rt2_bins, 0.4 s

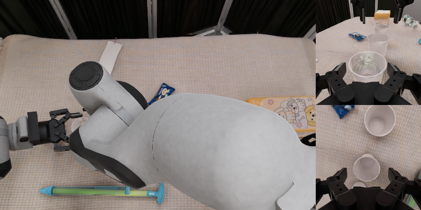R 366 137 126, 1 0 -100, -94 -33 -1, 81. L 361 263 66, 31 -88 -35, -95 -33 -2, 80. Camera 158 -18 852, 36 3 -93, 7 -100 0

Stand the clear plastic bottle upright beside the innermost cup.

0 118 95 133 128 128 128 14 125 129 160 138 124 118 14
